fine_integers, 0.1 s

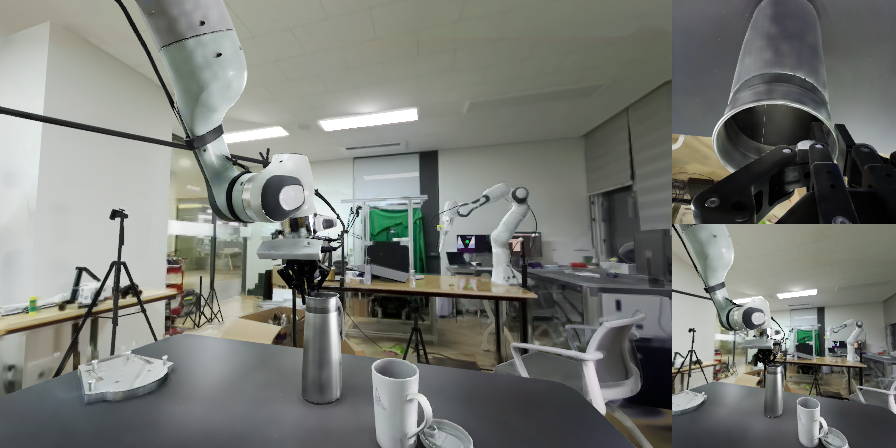R 676 44 220, 34 6 -94, -19 98 0, 9. Camera 88 -305 353, 90 42 8, 42 -91 0
67591,4426,22039,-2638,27803,467,877

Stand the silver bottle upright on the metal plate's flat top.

67439,4465,23532,-2669,27833,462,4
